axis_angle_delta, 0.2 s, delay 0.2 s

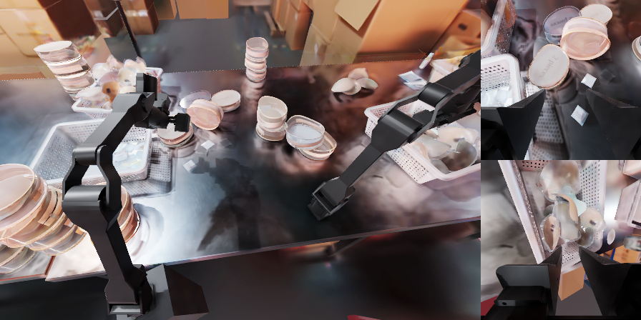R 16 -757 234, -7 -48 -87, -27 -83 48, 27. L 476 73 172, 51 -30 -81, -53 -85 -2, 65. Camera -135 72 667, 55 -26 -79, -43 -90 0

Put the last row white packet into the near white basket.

right position: 0.0 0.0 0.0; gripper: 2.6
left position: -1.4 -9.6 -6.2; rotation: 0.13 0.23 -0.96 16.6; gripper: 6.5
